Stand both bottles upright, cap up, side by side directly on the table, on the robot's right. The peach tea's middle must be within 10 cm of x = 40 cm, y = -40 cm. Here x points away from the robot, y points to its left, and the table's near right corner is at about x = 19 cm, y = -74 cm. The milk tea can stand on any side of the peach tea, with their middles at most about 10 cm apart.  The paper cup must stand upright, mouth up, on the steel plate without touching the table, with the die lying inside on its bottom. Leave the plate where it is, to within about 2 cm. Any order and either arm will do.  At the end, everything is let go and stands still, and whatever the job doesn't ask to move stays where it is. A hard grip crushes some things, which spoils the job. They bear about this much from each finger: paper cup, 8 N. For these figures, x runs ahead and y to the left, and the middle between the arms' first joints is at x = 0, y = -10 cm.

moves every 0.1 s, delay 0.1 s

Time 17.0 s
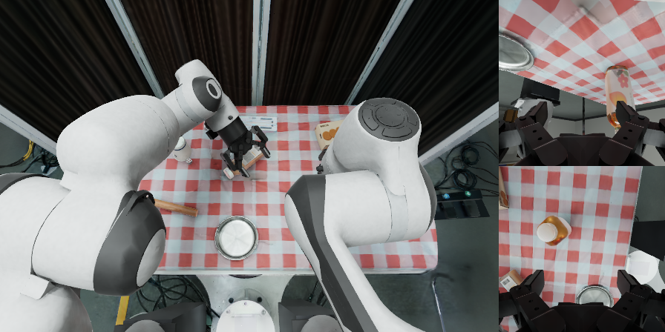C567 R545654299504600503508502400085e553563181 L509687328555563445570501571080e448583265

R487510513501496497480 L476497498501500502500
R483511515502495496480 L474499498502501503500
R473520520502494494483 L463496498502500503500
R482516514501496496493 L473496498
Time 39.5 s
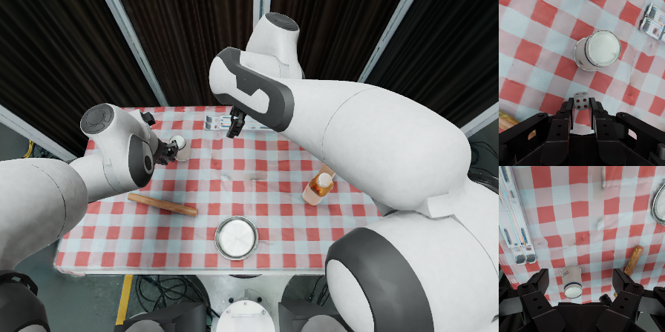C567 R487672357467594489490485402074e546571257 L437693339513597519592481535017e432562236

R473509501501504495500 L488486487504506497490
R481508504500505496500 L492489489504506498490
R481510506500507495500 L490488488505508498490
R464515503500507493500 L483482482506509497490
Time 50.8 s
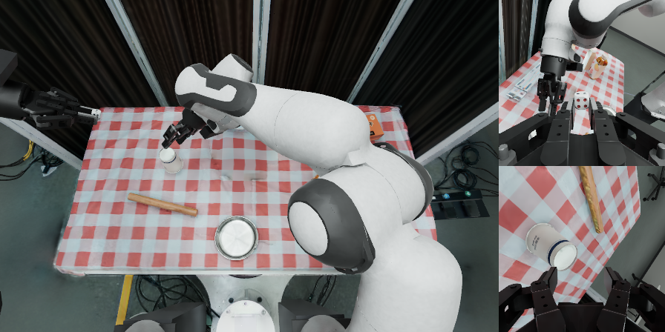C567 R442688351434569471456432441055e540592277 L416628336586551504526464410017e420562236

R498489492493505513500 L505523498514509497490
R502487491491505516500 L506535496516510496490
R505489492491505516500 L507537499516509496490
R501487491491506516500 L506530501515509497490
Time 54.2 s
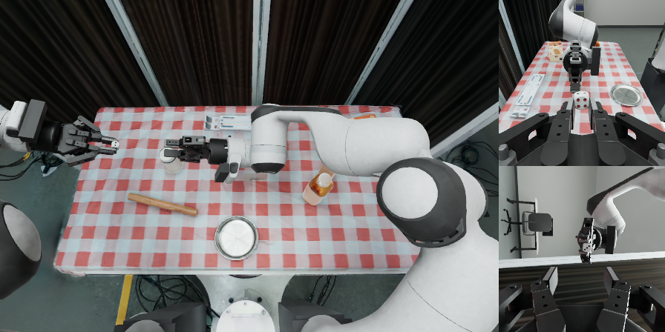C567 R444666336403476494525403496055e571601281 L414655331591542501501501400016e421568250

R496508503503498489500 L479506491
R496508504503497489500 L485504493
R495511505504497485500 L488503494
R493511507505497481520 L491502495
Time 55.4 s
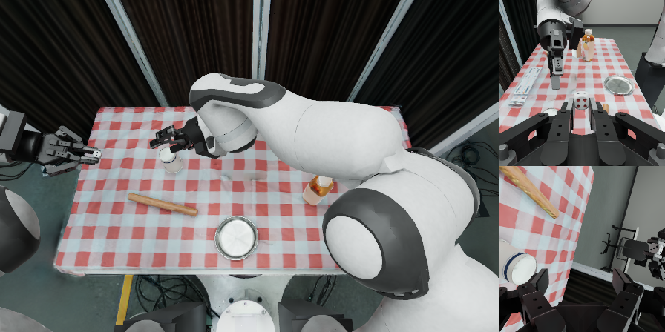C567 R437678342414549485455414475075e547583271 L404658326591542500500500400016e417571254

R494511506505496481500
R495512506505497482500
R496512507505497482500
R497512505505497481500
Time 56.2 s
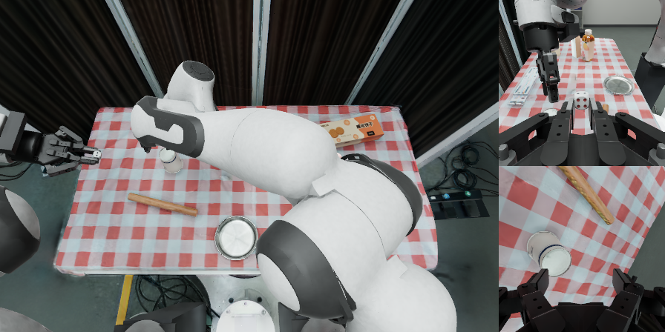C567 R434688346454588490421454458075e527584266 L404658326591542500500500400016e417571254

R497513505504497481500
R498513505505497481500
R499513505505497481500
R499512504505498482500
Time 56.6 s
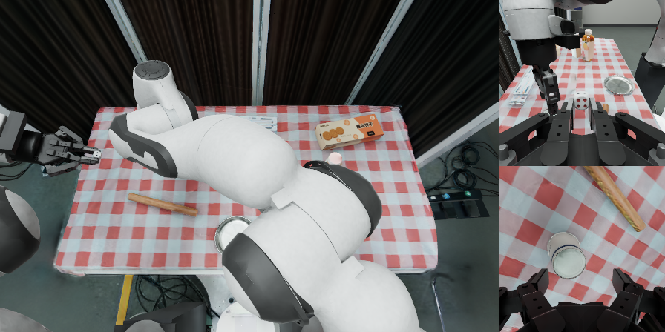C567 R433693348480598495415480452075e517589265 L404658326591542500500500400016e417571254

R500511503505498483500
R500507503503499490500
R500506501501500496500
R503505502
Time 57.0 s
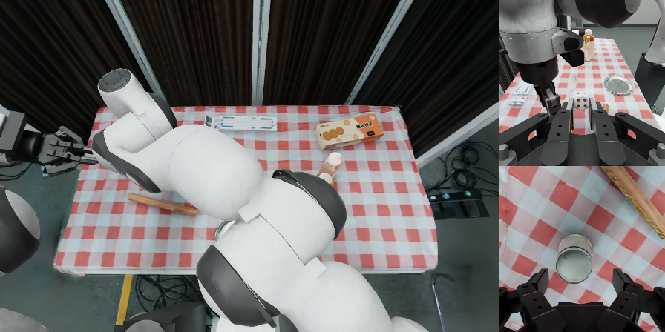C567 R432697348499600500414499449075e509594264 L404658326591542500500500400016e417571254

R502507501
R499509500
R499509500
R500506500
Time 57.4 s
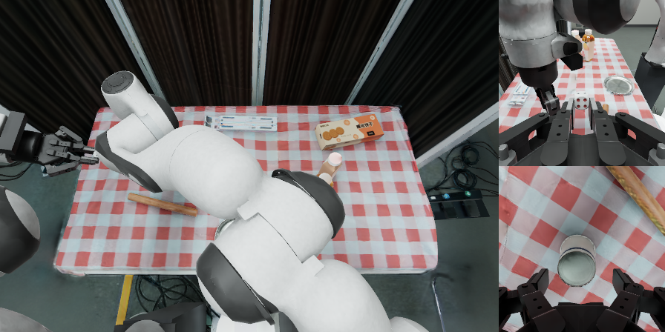C567 R433700349499600500414499449075e509595265 L404658326591542500500500400016e417571254

Re495501497
Re495501496
hold
hold
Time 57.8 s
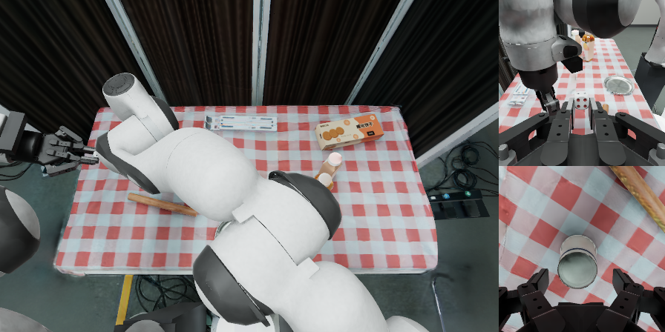C567 R433701349500600500414500449075e508596264 L404658326591542500500500400016e417571254

hold
hold
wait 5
R502506502
R503510503500499499500
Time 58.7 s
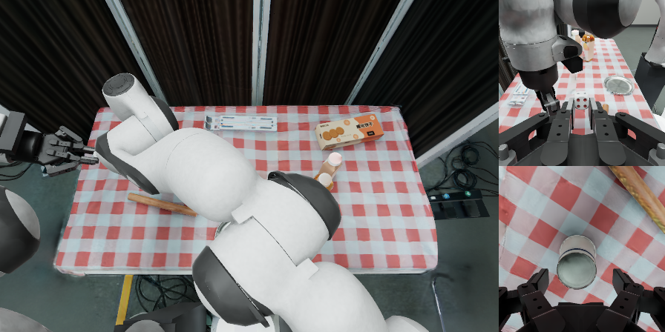C567 R433701349500600500414500449075e507596264 L404658326591542500500500400016e417571254

R503513504
R500507503
R499504502
R499504501
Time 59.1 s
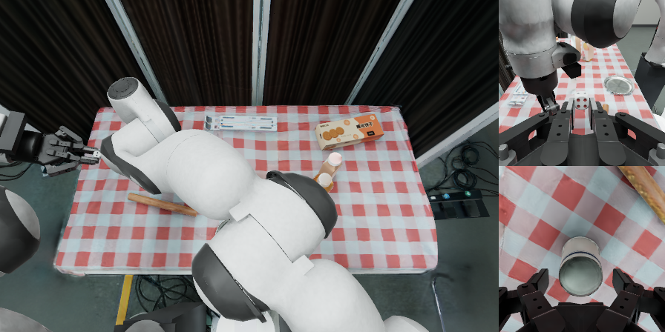C567 R434705349500600500414500449075e507598265 L404658326591542500500500400016e417571254

R500508501
R499509501
R499508502
R500505502
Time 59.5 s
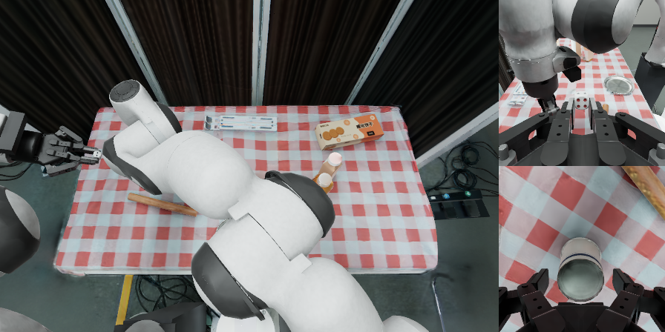C567 R434707349500600500414500449075e506599266 L404658326591542500500500400016e417571254

R500502501500500500481
R500500501500500500481
R499499501500500500485
R499500501500500500494
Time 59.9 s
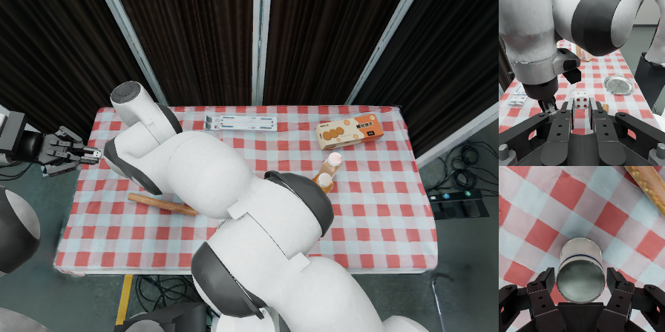C567 R434708350500600500414500449058e506599266 L404658326591542500500500400016e417571254

hold
hold
hold
hold
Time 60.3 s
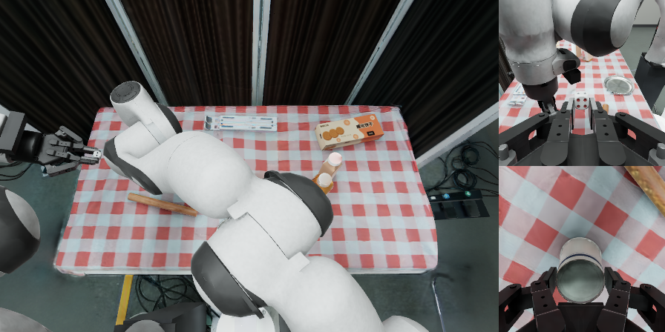C567 R434708350500600500414500449056e506600266 L404658326591542500500500400016e417571254

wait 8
R500501500
R500502500
R500502500
R500502500
hold
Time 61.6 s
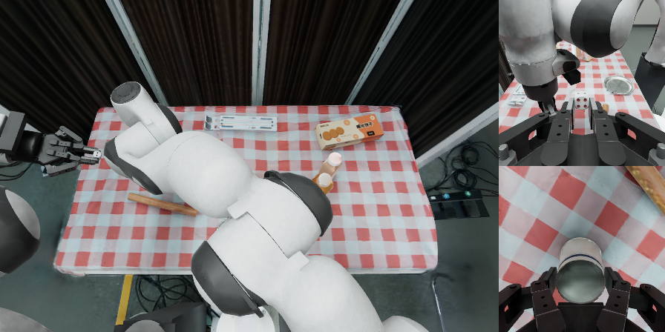C567 R434709350501600499414500449056e506600266 L404658326591542500500500400016e417571254

R500502500
hold
R500502500
R500502500
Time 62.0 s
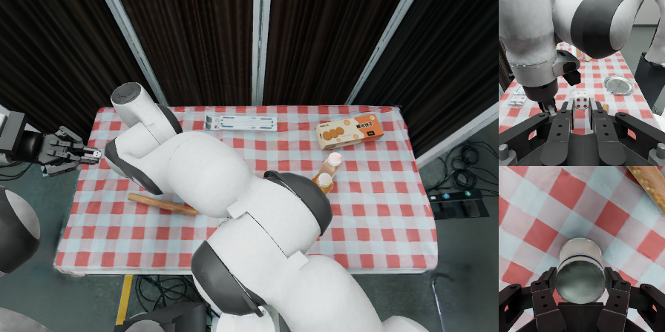C567 R434709350501600499414500449056e506600267 L404658326591542500500500400016e417571254

R500502500
R500502500
R500502500
R500503500e495501496
R500503500e495501496
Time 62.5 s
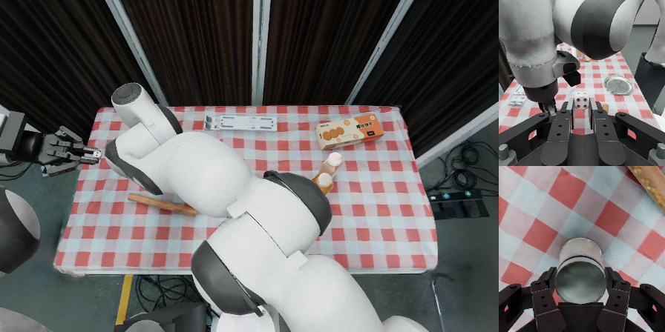C567 R434710350500600499414500449056e506601266 L404658326591542500500500400016e417571254

R500504500
R500504500
R500504500
R500505500
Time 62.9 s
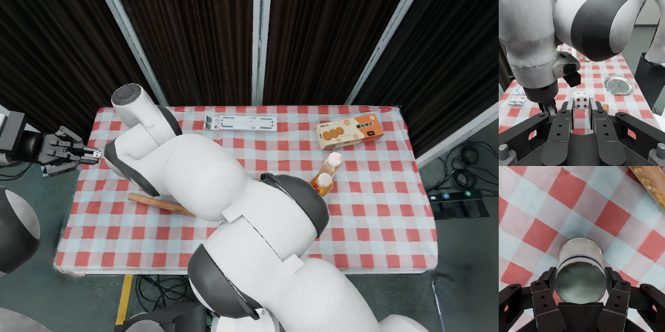C567 R434710350501600500414500449056e505601266 L404658326591542500500500400016e417571254

R500505500
R500506500
R500500500
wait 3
R500496500
R500492500
R500482499
R500475499
R501483499
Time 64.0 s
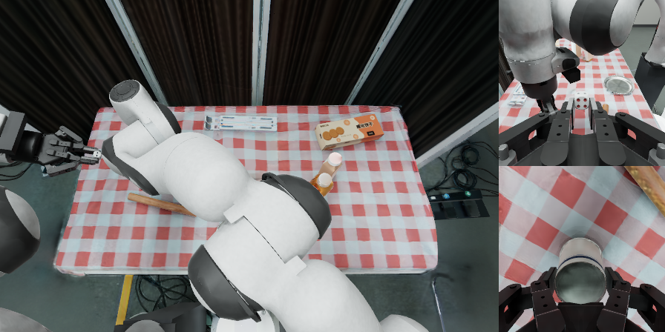C567 R434707350500600500414500449056e505600265 L404658326591542500500500400016e417571254

R501496499
R500505499
R499502500
hold
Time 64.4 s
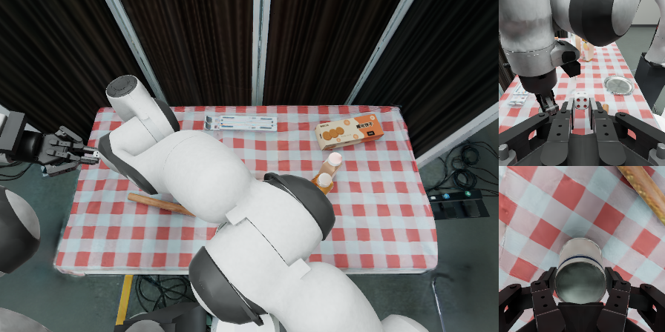C567 R434704350500600500414500449056e506598264 L404658326591542500500500400016e417571254

hold
hold
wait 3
R501498499499501503500 L506496503
R501496499498501506500 L511492506
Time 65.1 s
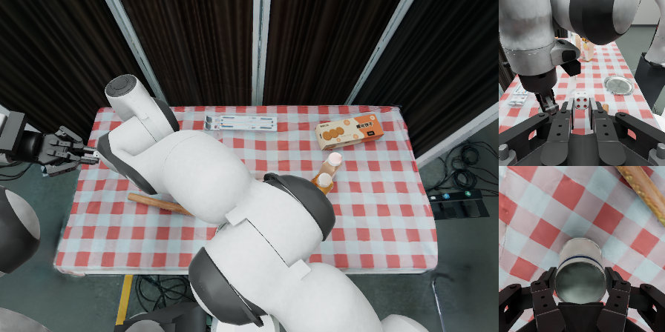C567 R433703350500600499414500449056e506597264 L404658326591542500500500400016e417571254

R503493497497501510500 L520485512
R504491496497502513500 L524482516
R503493495497502511500 L520485513
R503492495497502511500 L522491511
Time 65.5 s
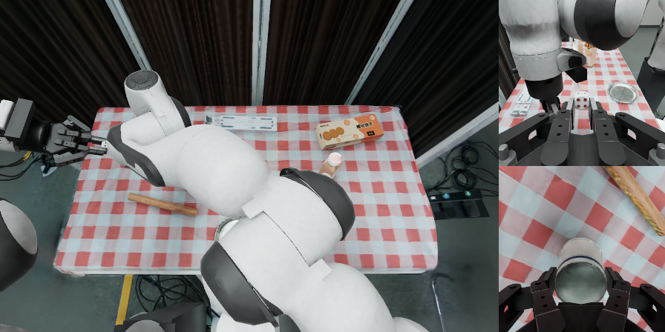C567 R435700349485599496414485451056e512592265 L412652331590543500500500400016e420568250

R500491494496502514500 L527494510
R502492496497501512500 L525495509
R505491495496501512500 L517501505
R500489494495503516500 L510506500
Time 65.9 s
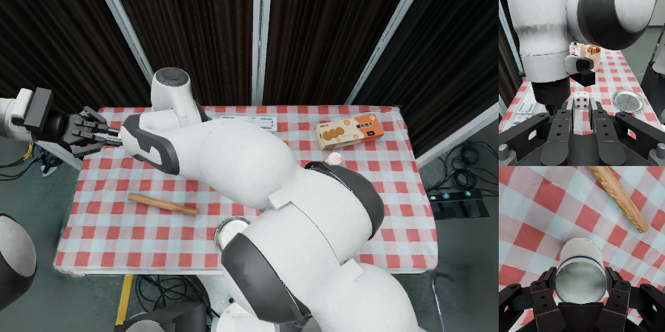C567 R436697348470595492416470454056e518588265 L422649335590543500500500400016e422566247

R503486493495503519500 L508505499
R507486494495502518500 L505501501
R503486493495502518500 L499498502
R501486493495503519500
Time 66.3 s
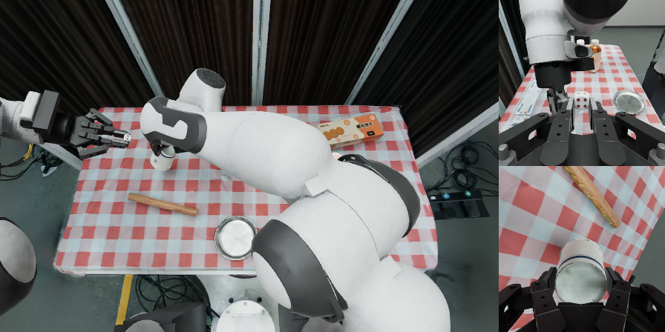C567 R437691345445583487426445462056e528584267 L424651335590543500500500400016e422566246

R503487493495503519500
R504485494496503519500
R503484493495503518500
R503485493495503518500
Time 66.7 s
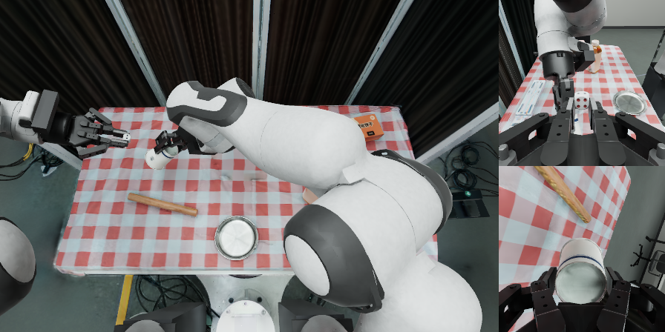C567 R438686343425564485442424470056e538582269 L424651335591543500500500400016e422566246

R503485493495502518500
R503485495496503519500
R503485494496503519500
R503486494495503518500
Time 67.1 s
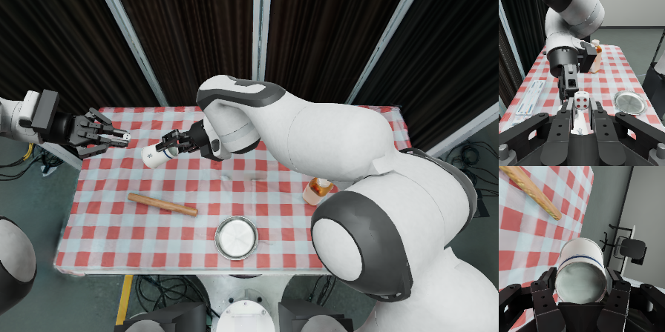C567 R440680341410541485463410479056e546583271 L424651335590543500500500400016e422566246

R504485494495502518500
R503484495496503518500
R504485495495503519500
R504485494495503518500
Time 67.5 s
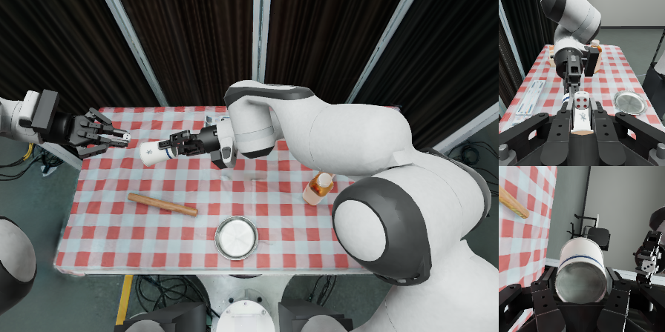C567 R441674339402514487487402487056e553586274 L424651335591543500500500400016e422566246

R504485495495503519500
R504484495496503518500
R504485494496502518500
R504487496496502515500
